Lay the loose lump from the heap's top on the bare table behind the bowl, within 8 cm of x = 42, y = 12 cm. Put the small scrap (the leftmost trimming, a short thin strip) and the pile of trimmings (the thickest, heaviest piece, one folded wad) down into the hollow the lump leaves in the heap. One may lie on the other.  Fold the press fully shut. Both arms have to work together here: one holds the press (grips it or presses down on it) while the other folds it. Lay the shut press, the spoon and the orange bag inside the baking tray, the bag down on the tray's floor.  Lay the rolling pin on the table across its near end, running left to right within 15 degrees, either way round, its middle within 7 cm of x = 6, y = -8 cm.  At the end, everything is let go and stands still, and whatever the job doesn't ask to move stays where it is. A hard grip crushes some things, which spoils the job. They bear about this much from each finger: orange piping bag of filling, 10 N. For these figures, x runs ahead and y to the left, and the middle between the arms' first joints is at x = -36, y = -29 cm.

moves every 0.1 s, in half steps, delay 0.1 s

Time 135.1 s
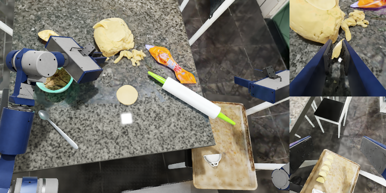C568 R616662339474576559592500540084e634658249 L484665350548570552573501431016e447631241

L498478498505468505500
L498474500507468505500
L494476499505468505500
L500478502506468503500
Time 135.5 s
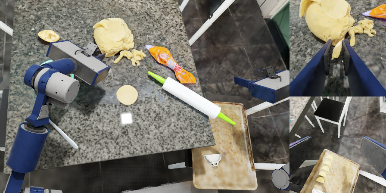C568 R616662339474576559592500540084e634658249 L483660349531569565587506452016e449640237

L501480508506468503500
L501480508505466505500
L501478508505466505500
L503488505504482503500
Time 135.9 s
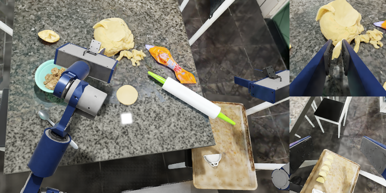C568 R616662339474576559592500540084e634658249 L483655351511567573597509476015e456643237

hold
hold
hold
hold
